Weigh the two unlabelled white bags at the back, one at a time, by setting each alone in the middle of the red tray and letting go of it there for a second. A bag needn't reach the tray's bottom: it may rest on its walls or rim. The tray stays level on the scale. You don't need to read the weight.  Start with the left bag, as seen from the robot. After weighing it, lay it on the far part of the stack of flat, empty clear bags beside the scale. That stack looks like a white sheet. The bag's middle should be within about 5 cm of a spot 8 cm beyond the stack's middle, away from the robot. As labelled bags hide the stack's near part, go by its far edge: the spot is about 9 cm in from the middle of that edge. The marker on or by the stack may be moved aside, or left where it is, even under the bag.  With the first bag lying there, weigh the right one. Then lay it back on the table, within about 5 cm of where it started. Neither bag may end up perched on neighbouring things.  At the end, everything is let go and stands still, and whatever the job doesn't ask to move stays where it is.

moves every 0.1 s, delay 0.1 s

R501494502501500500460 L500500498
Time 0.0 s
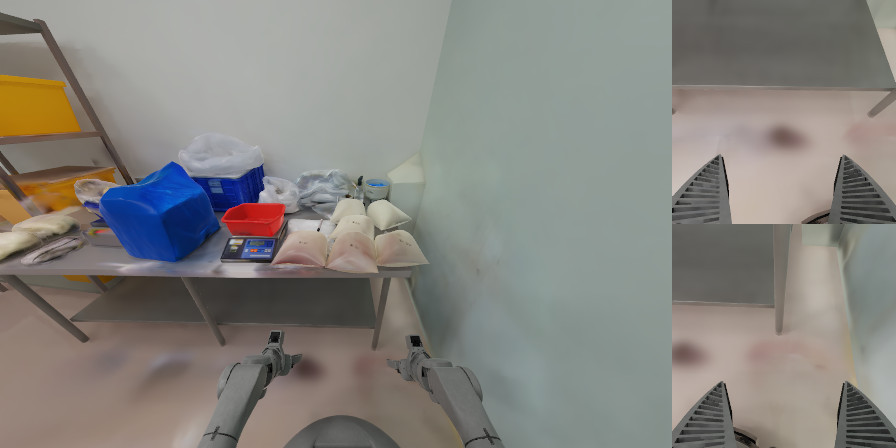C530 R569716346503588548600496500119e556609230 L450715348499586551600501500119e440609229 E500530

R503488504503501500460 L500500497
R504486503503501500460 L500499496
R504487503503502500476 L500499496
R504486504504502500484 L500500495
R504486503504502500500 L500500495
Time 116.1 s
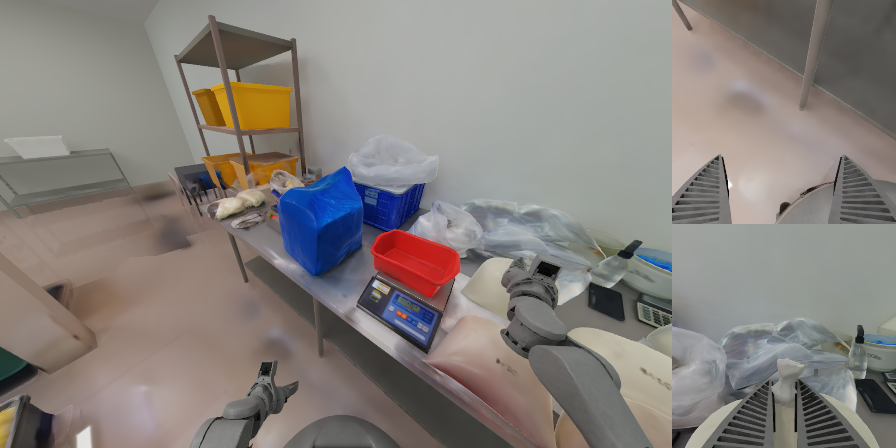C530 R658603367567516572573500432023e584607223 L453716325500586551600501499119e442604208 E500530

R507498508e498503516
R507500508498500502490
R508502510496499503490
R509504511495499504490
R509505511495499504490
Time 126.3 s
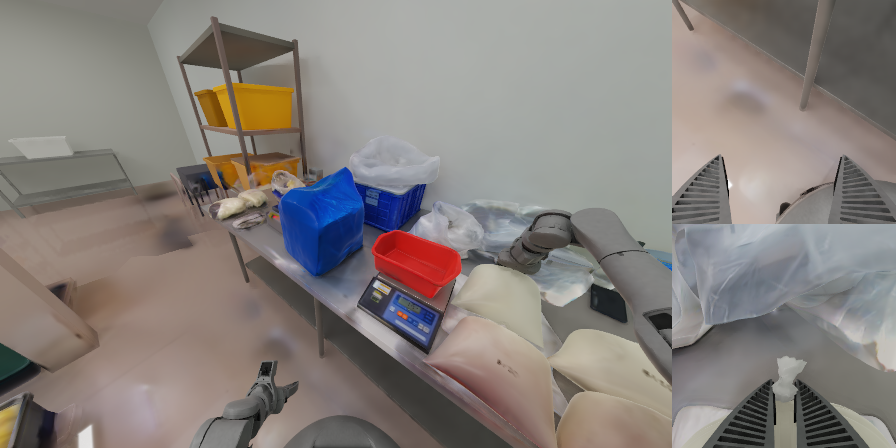C530 R669638387532587538575502434021e618574282 L453715325500586551600501499119e442604208 E500530

R500503495498500500490
R500503496
R500502496
R499502497e504497496
R499502497e504497496
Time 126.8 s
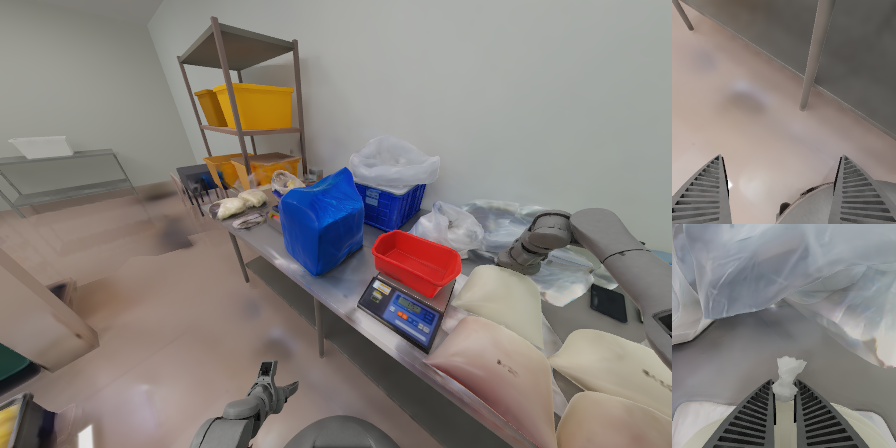C530 R669639386532587537575501434021e619573281 L453715325500586551600501499119e442604208 E500530

R501501498
hold
hold
hold
hold
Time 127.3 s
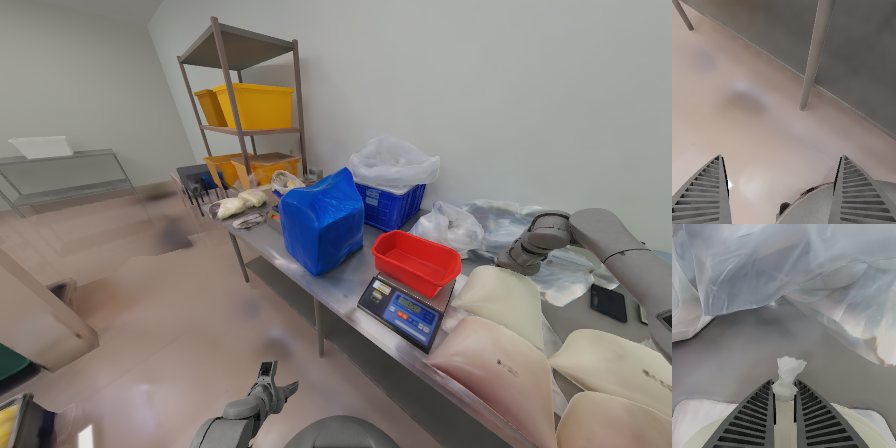C530 R669639386531587537575501434021e620572280 L453715325500586551600501499119e442604208 E500530

R500504497
R500508495498500501490
R500508496498500501530
R499505497499500501530
R496504498500499501520
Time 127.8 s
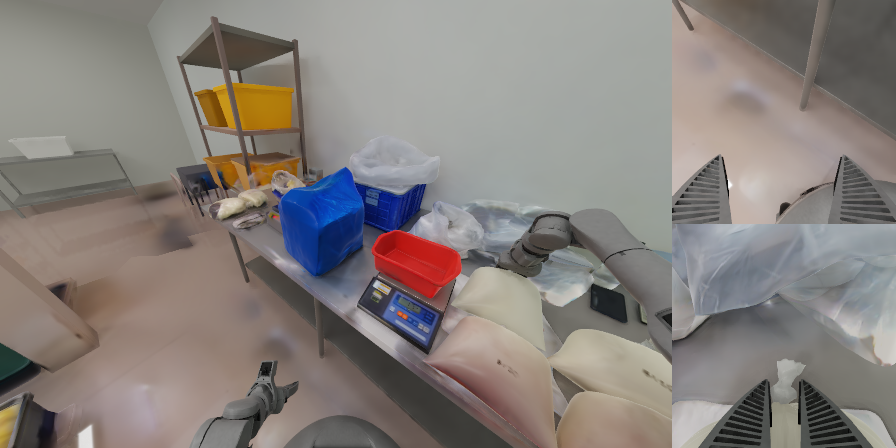C530 R670640385532588536575500434047e620572281 L453715325500586551600501499119e442604208 E500530

R495504499
R495504499
R495503499
R496503499
R498495501
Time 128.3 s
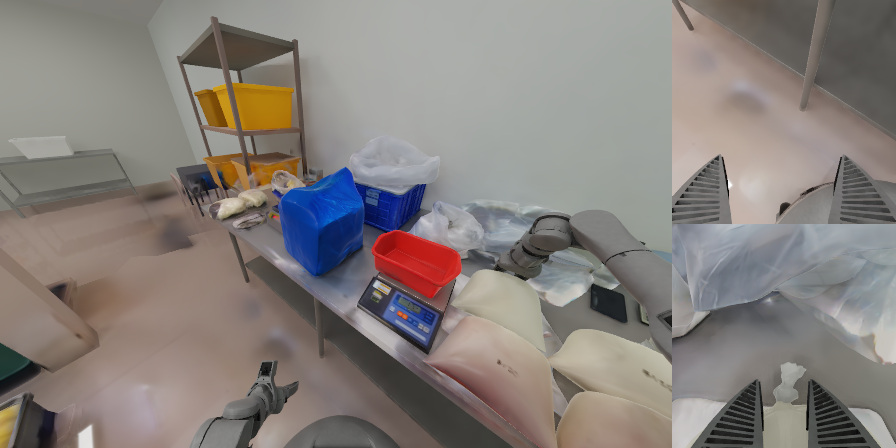C530 R670641385531588536575501434050e621571280 L453715325500586551600501499119e442604208 E500530

R499488501501499499500
R500484501e509493491
R501485500502500498500e511493489
R507485501502501498500
R504488500502500498500
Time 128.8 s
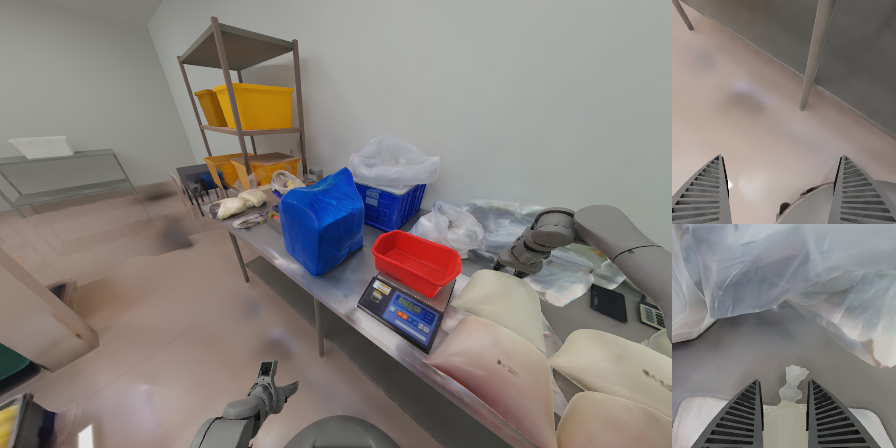C530 R669635385532587538576501435050e623570278 L453715325500586551600501499119e442604208 E500530

R502486500
R502484500502500498500
R503484501e511490490
R502490500502500499500e510489490
R507484499503499498500
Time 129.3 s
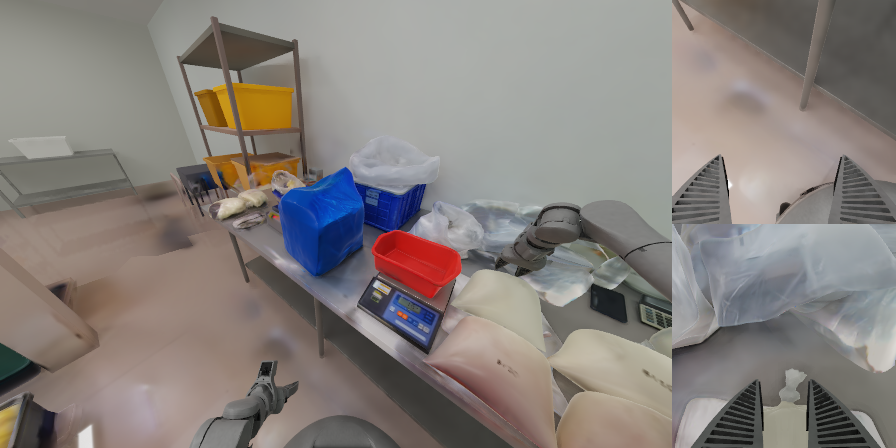C530 R670629385533585541577501436050e626567274 L453715325500586551600501499119e442604208 E500530

R504486495502498499500
R503487492501497499500
R503487491501497499500
R503488491501497498500
R503491492501497498500
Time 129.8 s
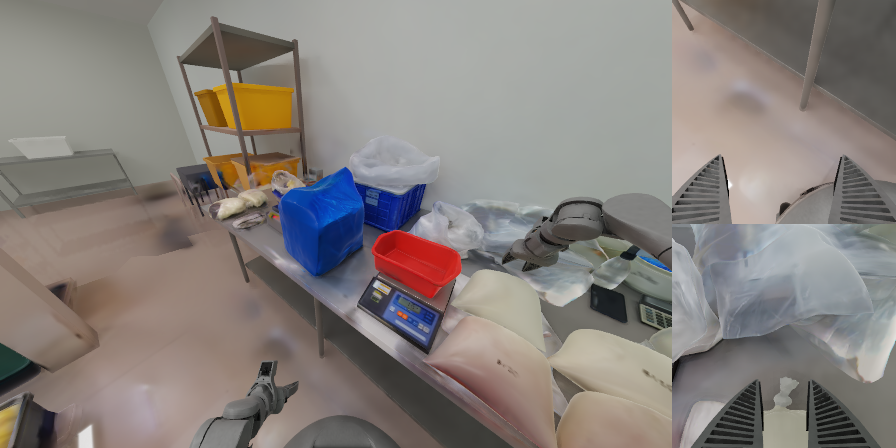C530 R671622383533583545580501439050e631563268 L453715325500586551600501499119e442604208 E500530

R502491492
R503489492501498499500
R504487492502497499500
R504488491501497499500
R504490490500497498500e502499490
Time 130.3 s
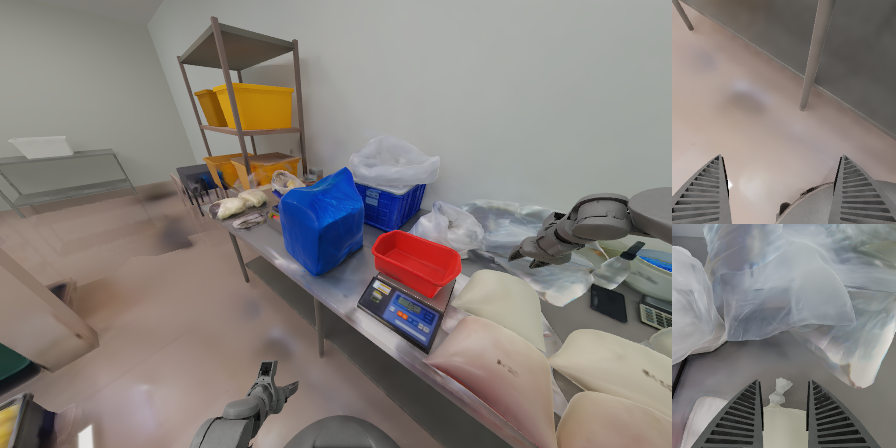C530 R672616380532581549582502444050e634559262 L453715325500586551600501499119e442604208 E500530

R502491492501497499500e499506494
R501503486498496500500
R501506483496495501500
R505500482497496500500
R506497483497496500500e500502496
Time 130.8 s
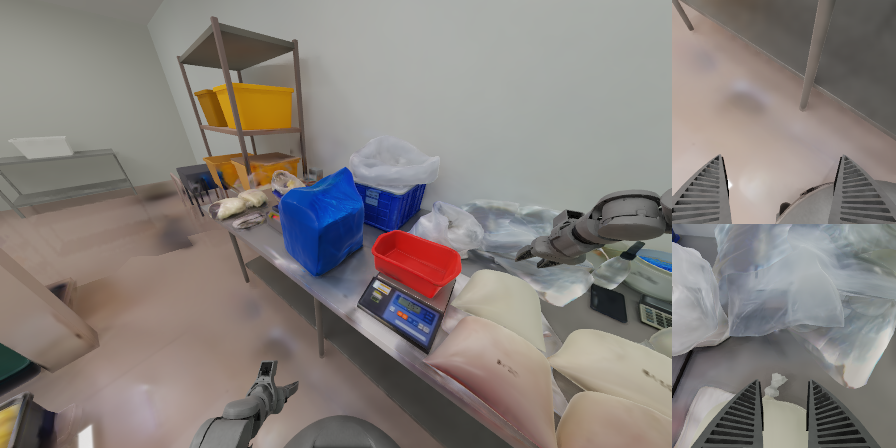C530 R673611376528581551586502449050e635558259 L453715325500586551600501499119e442604208 E500530

R504503482496495500500e499503498
R501500486498495501500
R502500487498496501500
R502505490
R504500492
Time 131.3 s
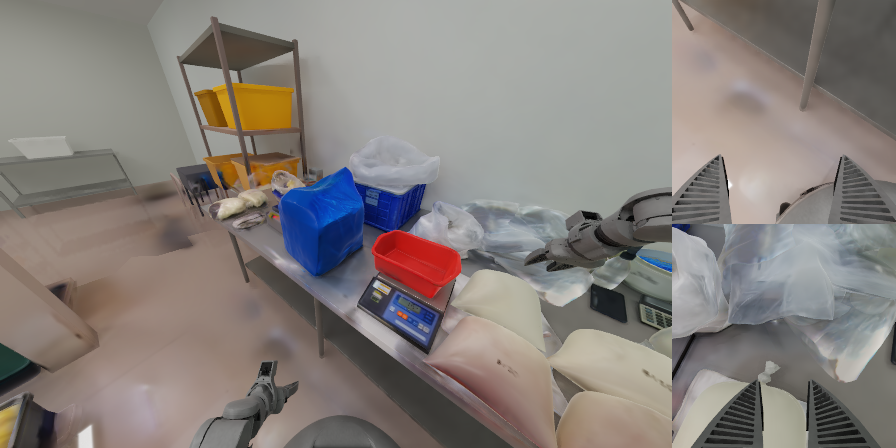C530 R673611369523584550590501456050e635558257 L453715325500586551600501499119e442604208 E500530

R504498491499498500500
R503501489498497500500
R502501490498497500500
R502500491
R502500492498498501500
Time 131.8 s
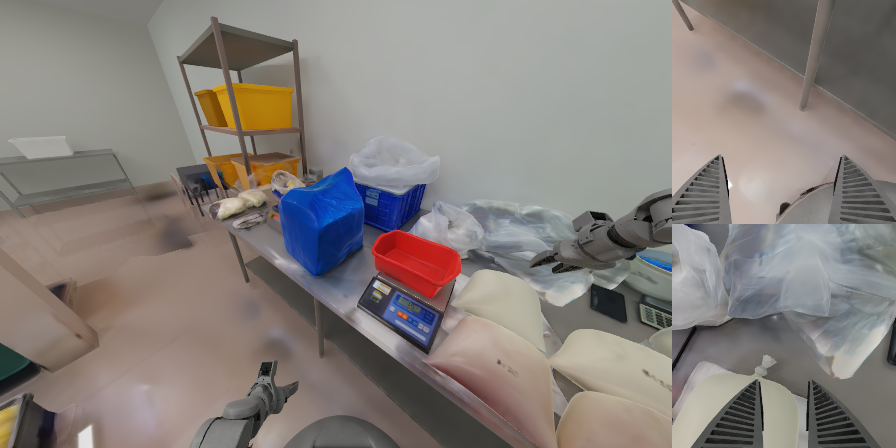C530 R674610366521584550591501459050e635557256 L453715325500586551600501499119e442604208 E500530

R502501492e502492497
R504498494
R503500494499499499500
R502500495
R501500495499498500500
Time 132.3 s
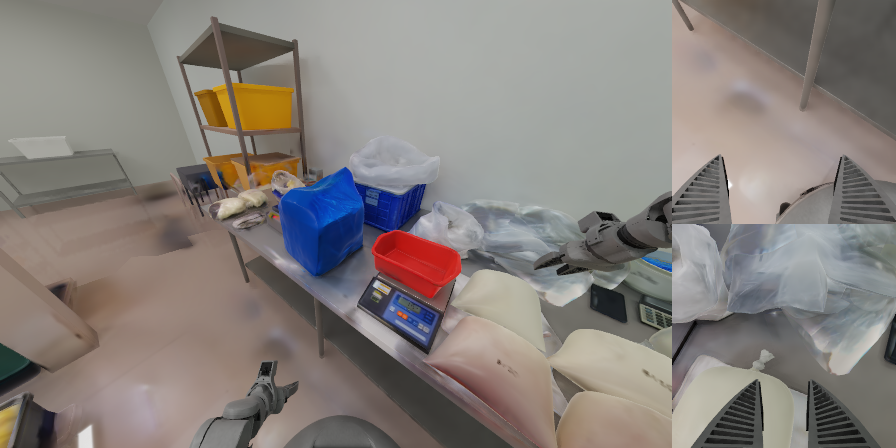C530 R675609363520585549592501461050e636555256 L453715325500586551600501499119e442604208 E500530

R500500496e502494497
R502499496
R502500496499500500500
R502499497
R502499497500499500500
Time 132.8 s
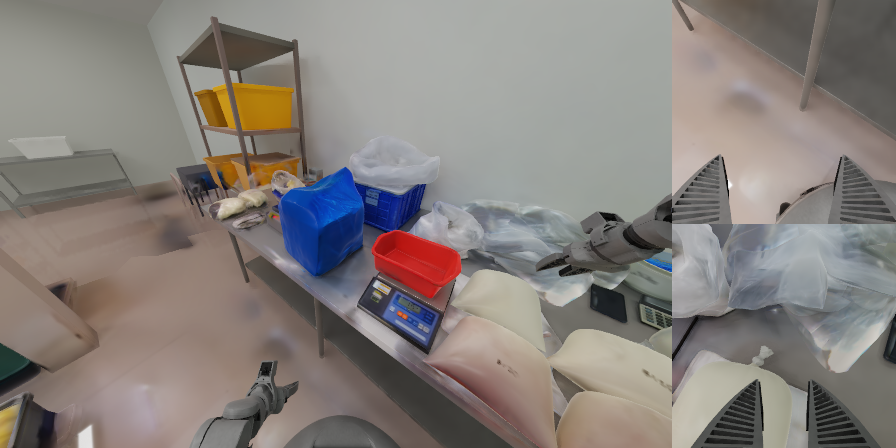C530 R675609362518586548593501463050e636554255 L453715325500586551600501499119e442604208 E500530

R501500496
R500501496499499500500e501495496
R501501496e502492496
R503499497499499500500
R501500497
